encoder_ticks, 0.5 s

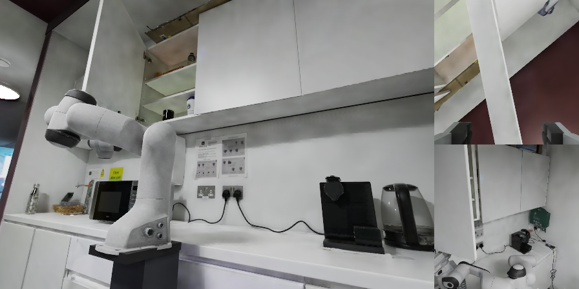R joints -39 -76 87 -105 -104 90 50, 154 596 654, 1 0 100, -66 75 1, 62. Camera -517 -570 158, 82 51 25, 52 -85 3
1606,1180,3035,852,867,3075,2622,62

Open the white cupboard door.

1615,1139,3098,800,921,3016,2630,60
